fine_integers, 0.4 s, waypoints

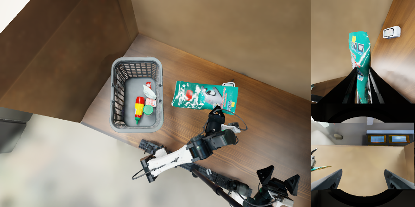R 169 -237 448, 81 7 58, 6 -100 4, 103. L 318 108 425, 92 0 -40, -39 -26 -88, 24. Camera 92 328 1199, 17 7 -98, 41 -91 0
16864,-23660,44789,-14236,-943,-27619,10280,31810,10820,42479,-17357,13297,-11327,2415

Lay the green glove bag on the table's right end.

16850,-23671,44805,-14225,-939,-27632,10280,31709,-3993,35438,-14340,17560,-12866,0
